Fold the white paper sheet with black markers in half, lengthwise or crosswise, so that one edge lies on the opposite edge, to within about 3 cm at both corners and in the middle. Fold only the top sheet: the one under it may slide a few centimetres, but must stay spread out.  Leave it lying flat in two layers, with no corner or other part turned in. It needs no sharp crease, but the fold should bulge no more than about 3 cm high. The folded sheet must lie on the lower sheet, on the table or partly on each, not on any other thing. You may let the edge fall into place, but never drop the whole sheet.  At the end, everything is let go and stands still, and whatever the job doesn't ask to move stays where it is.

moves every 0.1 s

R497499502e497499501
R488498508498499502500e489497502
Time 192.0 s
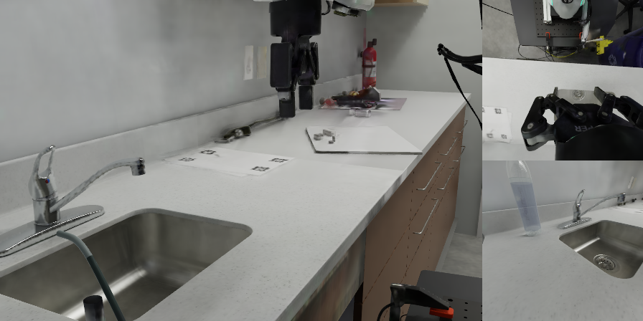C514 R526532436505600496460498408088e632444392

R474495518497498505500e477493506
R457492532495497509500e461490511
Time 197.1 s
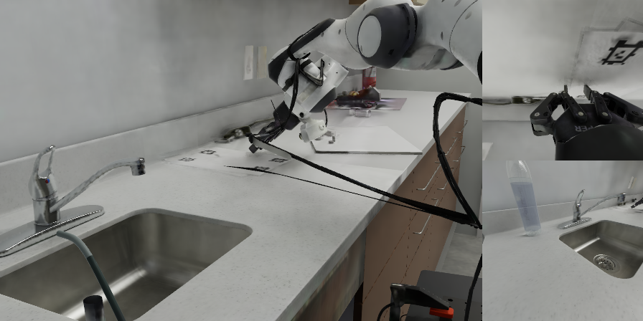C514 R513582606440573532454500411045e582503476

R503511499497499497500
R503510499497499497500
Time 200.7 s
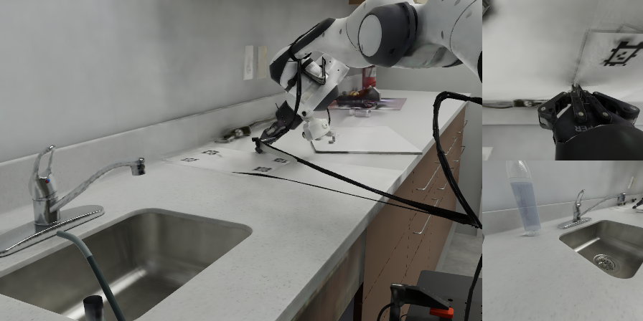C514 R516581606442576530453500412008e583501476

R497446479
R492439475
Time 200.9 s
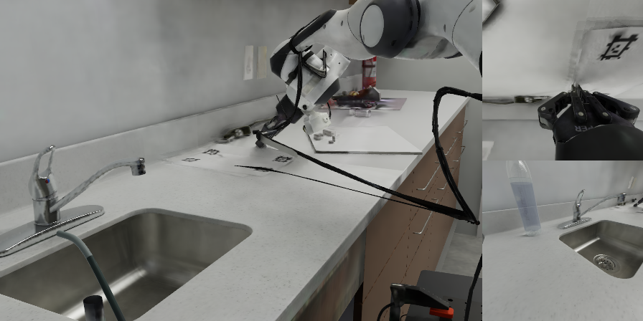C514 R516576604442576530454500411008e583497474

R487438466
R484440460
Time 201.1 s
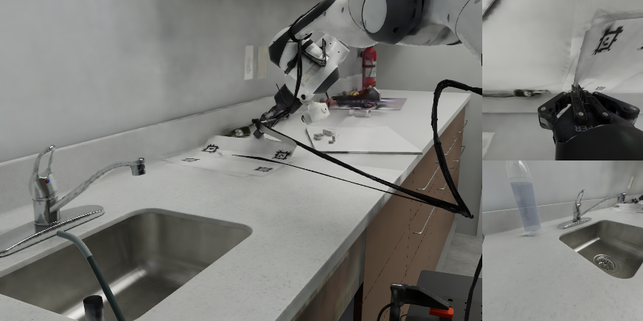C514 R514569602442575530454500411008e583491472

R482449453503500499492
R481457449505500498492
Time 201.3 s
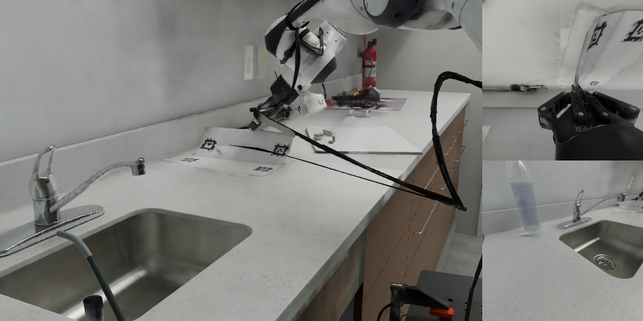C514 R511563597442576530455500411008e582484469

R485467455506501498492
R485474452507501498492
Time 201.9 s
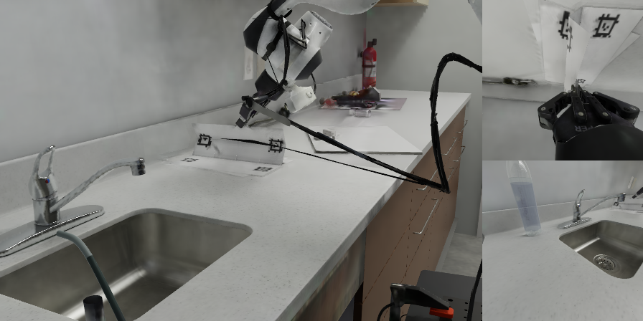C514 R502559581446576536454509412008e579471458

R482491447510499498492
R483498448510499498492
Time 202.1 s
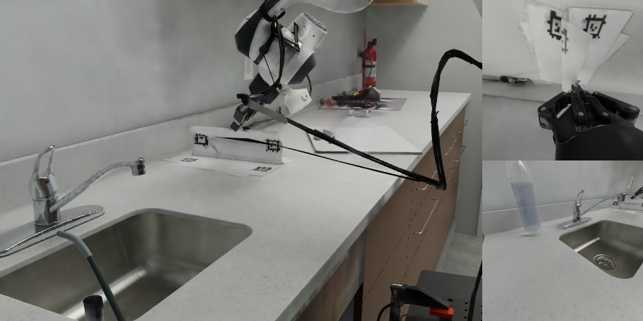C514 R499560574447576538454513412008e578469455

R484504449510499498492
R487507453509499497492
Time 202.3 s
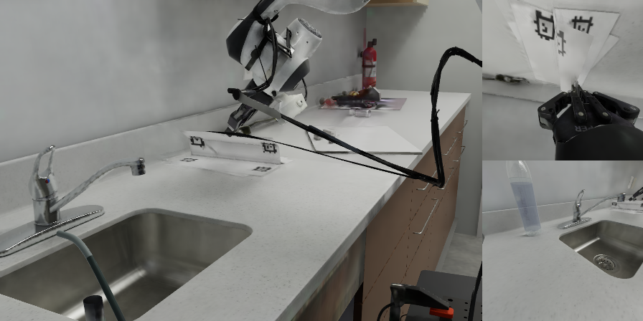C514 R495563568448575541454516412008e577468453

R490512459508499497492
R493513466508499497492
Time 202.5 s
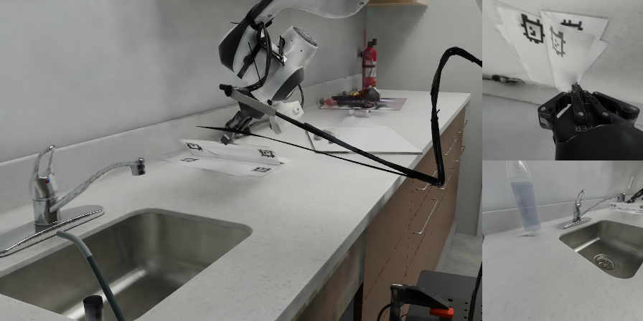C514 R493567563449575542455518413008e576467453

R495512473507500498492
R497511480507500498492
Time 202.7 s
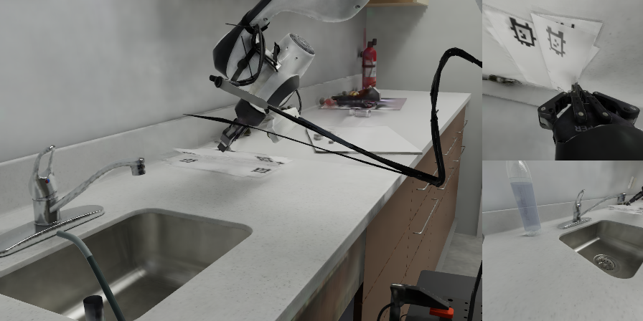C514 R492571559449574543455520413008e576468453

R500504488506500498492
R502502492505500499492
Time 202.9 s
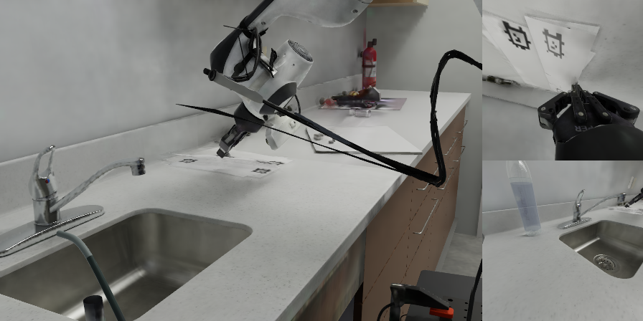C514 R491574557450574544455521413008e576469455

R502500493504500499492
R501499494504500499492
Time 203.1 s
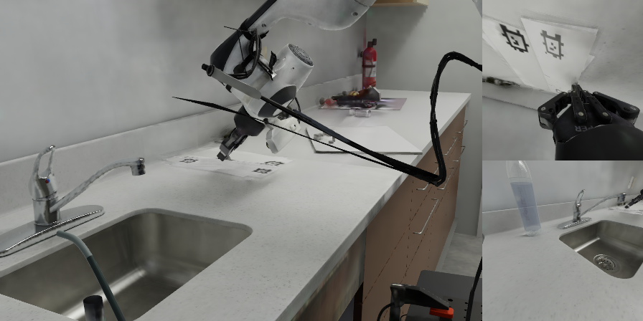C514 R492575557450574544455521413008e577470456

R500499494504500499492
R499498494504500499492
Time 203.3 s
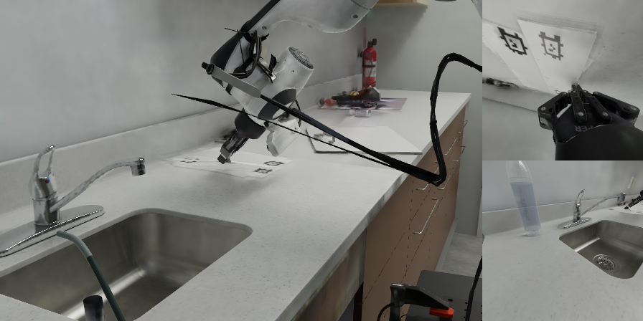C514 R492577556450574544455522413008e577471457

R498498494504500499492
R498497495504500499492
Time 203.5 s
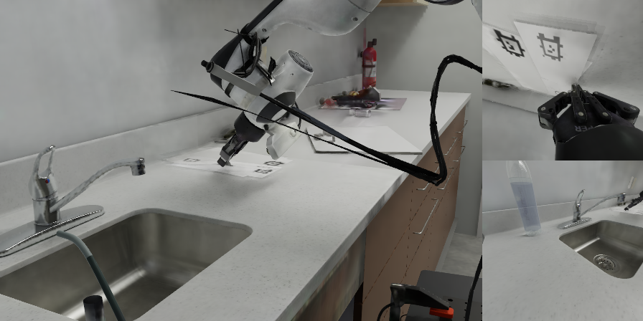C514 R492579556450574544456522413008e578472458

R498495496505500499492
R499492497505500500492e508502505
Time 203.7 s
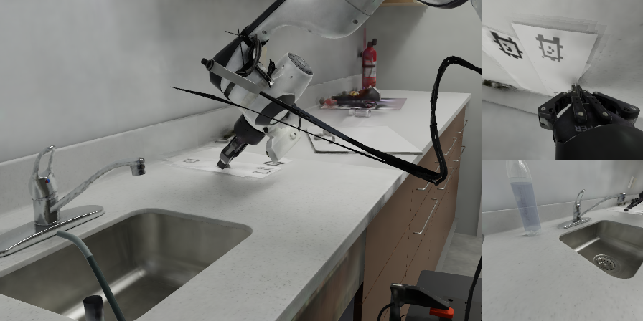C514 R491580555450574544456522413008e579473459

R499490499504500500492
R500488500504500499492e504497500
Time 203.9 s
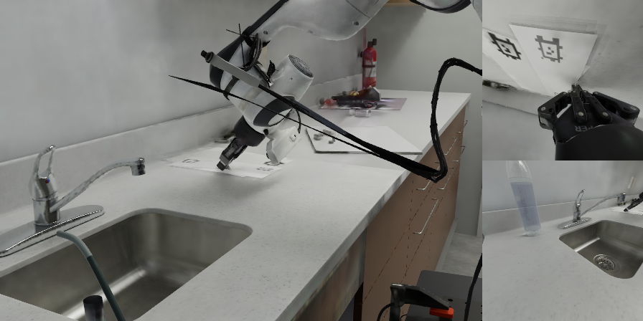C514 R492581555450574545455522413008e580474461

R499487500504500499492
R498486498504500499492
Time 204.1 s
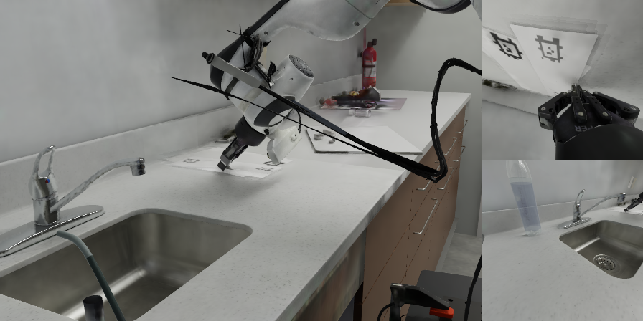C514 R492580555450574545456523413008e580474461

R498487498503500499492
R498488497
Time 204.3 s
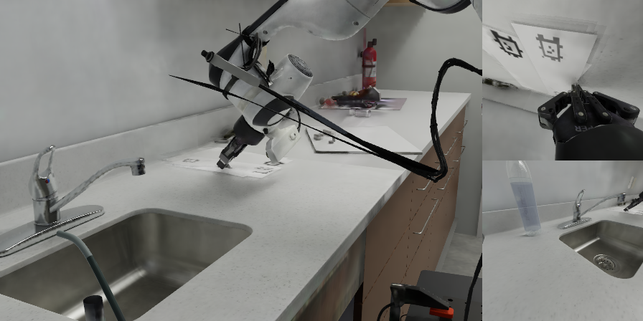C514 R491580555450573546455523414008e580474461

R500490498
R501492498
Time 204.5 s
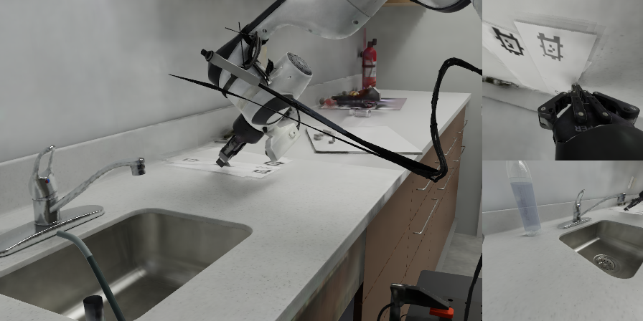C514 R491578556450573547455524414008e579474460

R501495497
R502498496
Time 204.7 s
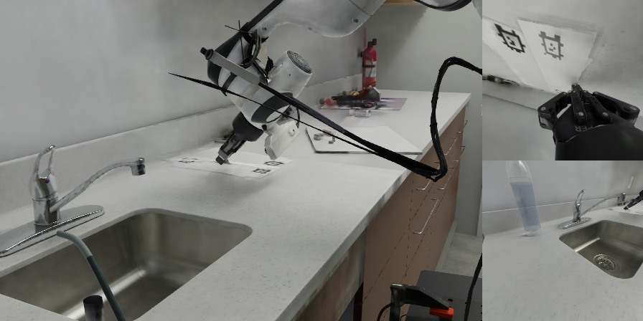C514 R491577556450573547455525414008e579473460

R502501496
R503502497
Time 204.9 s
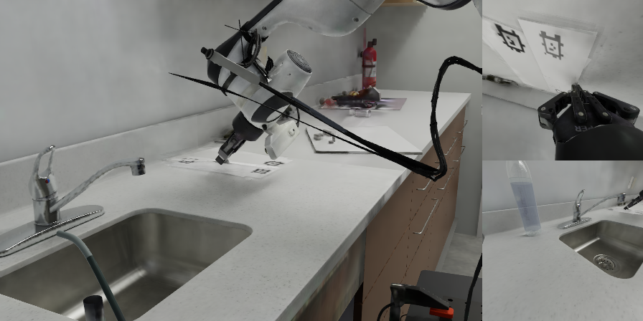C514 R491577555450573547456525414008e580473460

R503502498
R502501500
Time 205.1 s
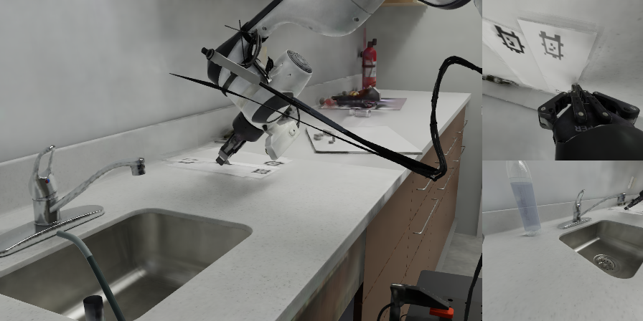C514 R491577555450573547456525414008e580473459

hold
hold
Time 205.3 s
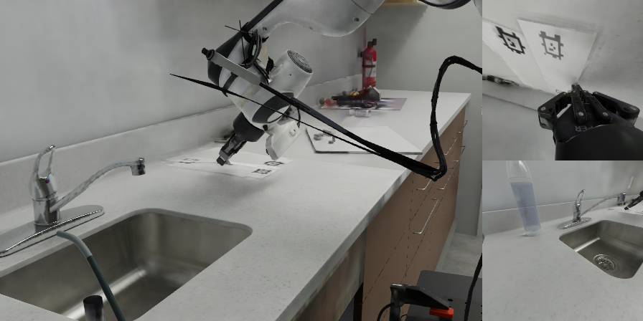C514 R491577555450573547456525414008e580472459

hold
hold
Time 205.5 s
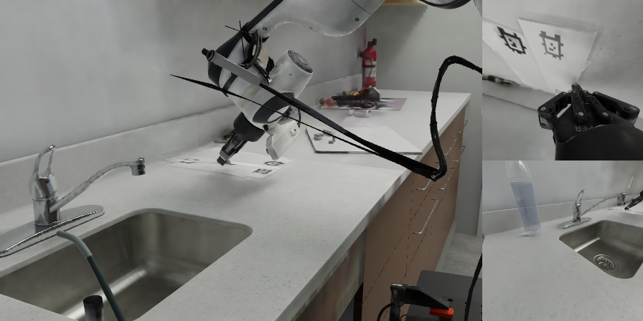C514 R492577555451573547456525414008e579472459

hold
hold
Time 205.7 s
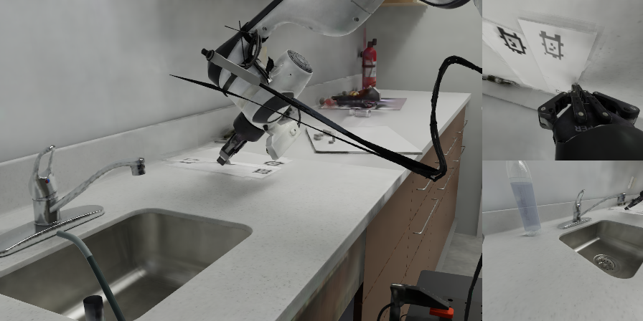C514 R491577555451573547456525414008e579472459

hold
hold
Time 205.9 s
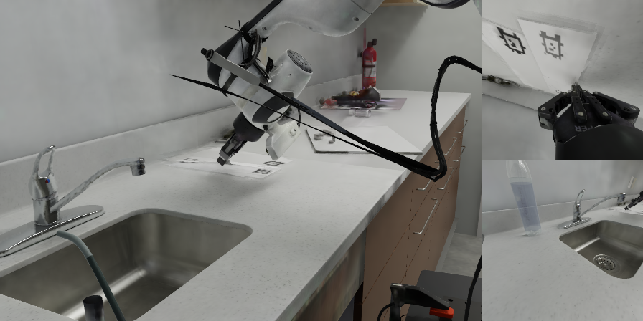C514 R491577555451573547456525414008e579472459

hold
hold
R499498500500500501537
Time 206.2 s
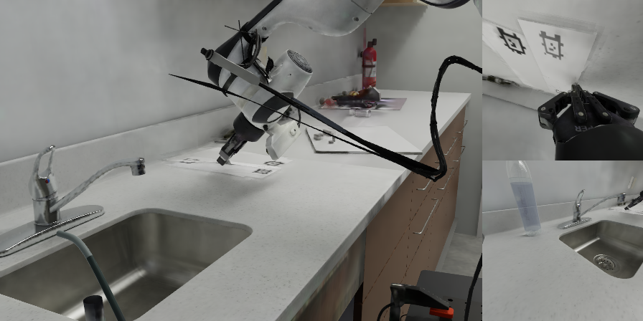C514 R491577555451573547456525414009e579472459

R499496500500500501537
R509475495500500501536
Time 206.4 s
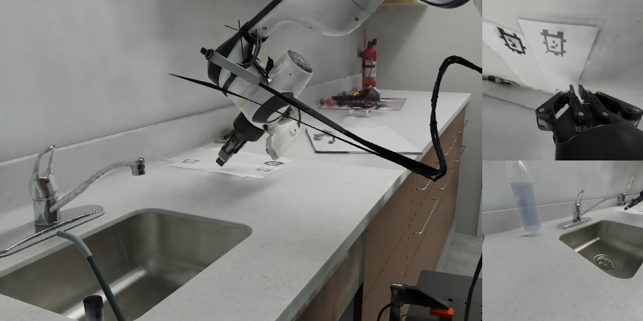C514 R492577555451573547456525414023e579472459

R518455489500500501526
R535445479500499500517
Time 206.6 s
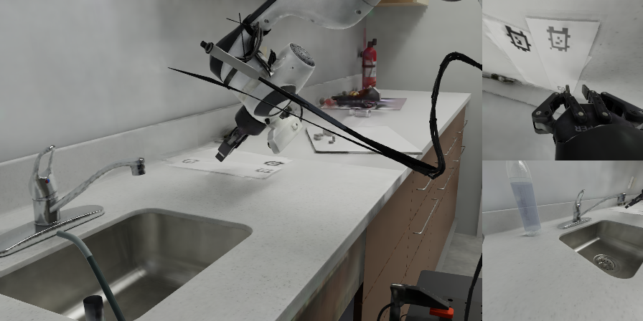C514 R493571555450572548455526414041e581468456

R549442470500499500508
R542461471
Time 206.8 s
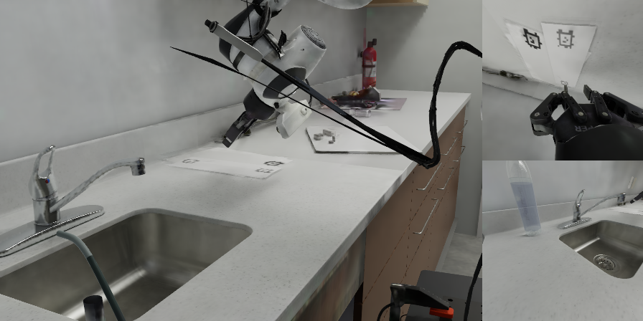C514 R499562553450571549454526415045e585461450

R530481476
R516497484498498498500
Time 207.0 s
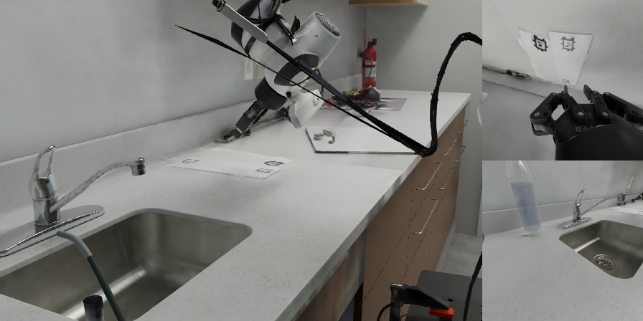C514 R504557550450572549454526415045e588457446

R505505488
R500506492
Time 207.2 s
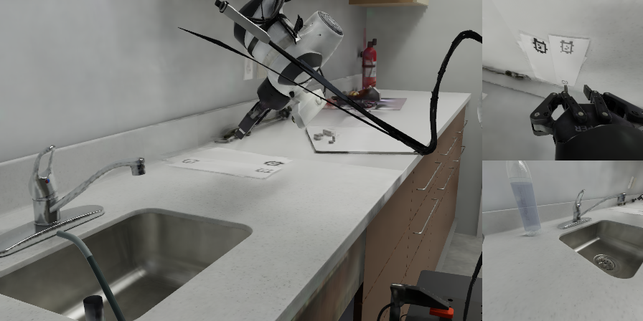C514 R505558549450572548456526414045e589456445

R499504495
R499502498
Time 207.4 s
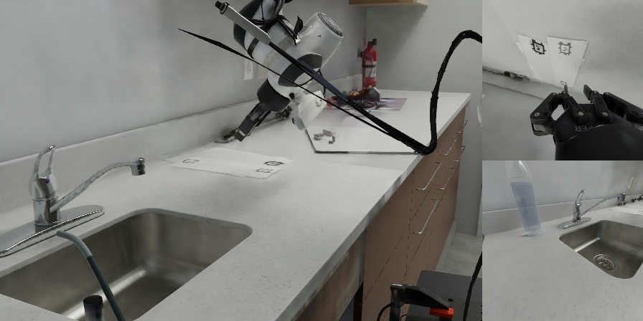C514 R505559548450573547456526414045e589456445

hold
hold
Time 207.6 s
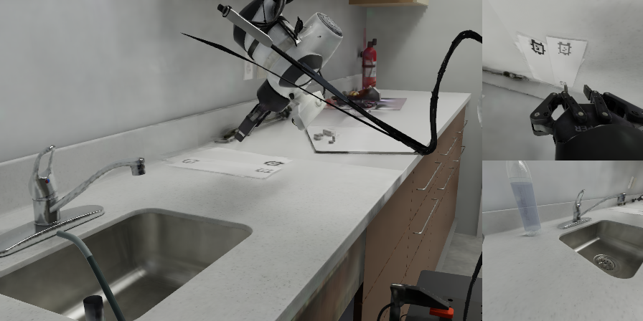C514 R505559547450573547456525414045e589456445

hold
hold
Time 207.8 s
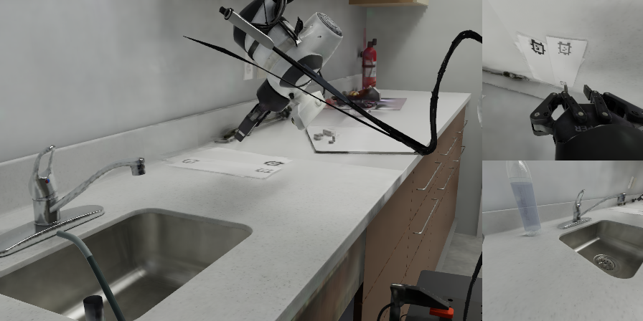C514 R505559548450573547456525414045e589456445

hold
hold
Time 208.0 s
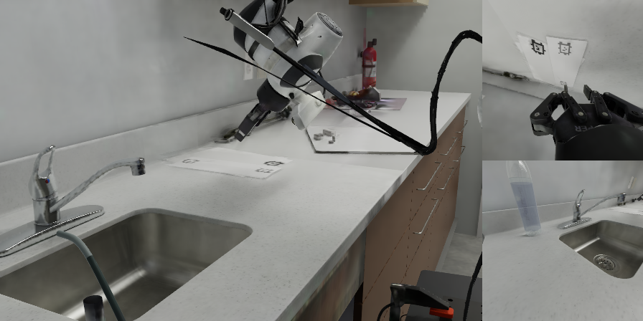C514 R505559548450573547456525414045e589456445

hold
hold
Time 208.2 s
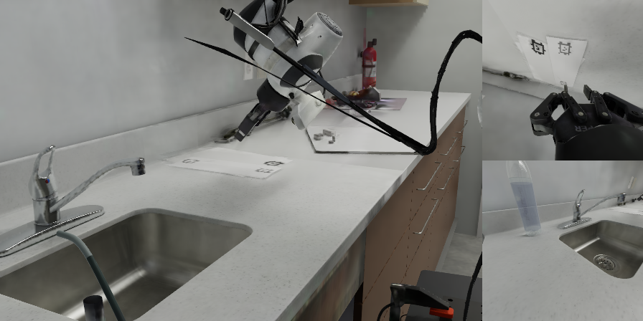C514 R505559548450573547456525414045e589456445

hold
hold
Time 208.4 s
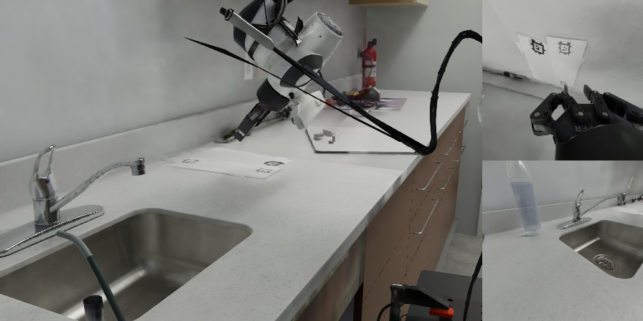C514 R505559548450573547456525414045e589456445

hold
hold
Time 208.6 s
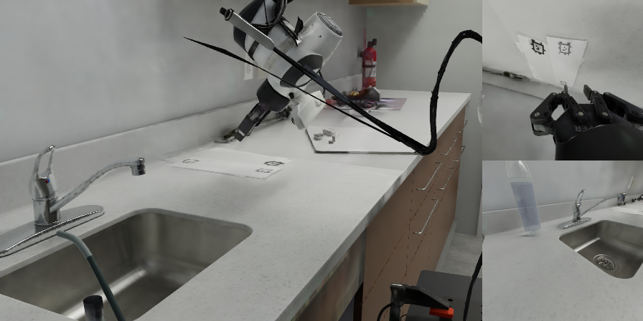C514 R505559548450573547456525414045e589456445

hold
hold
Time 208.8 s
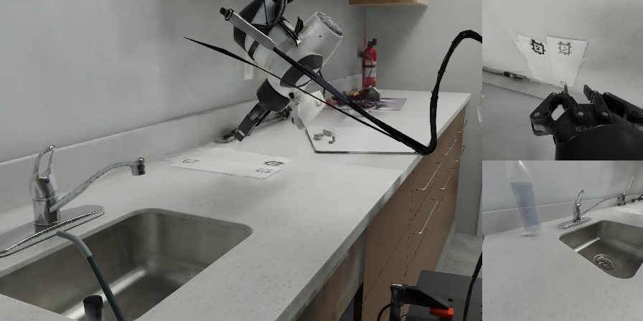C514 R505559548450573547456525414045e589456445

hold
hold
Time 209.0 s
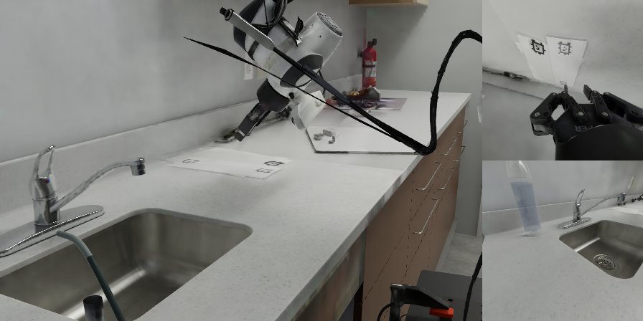C514 R505559548450573547456525414045e589456445

done
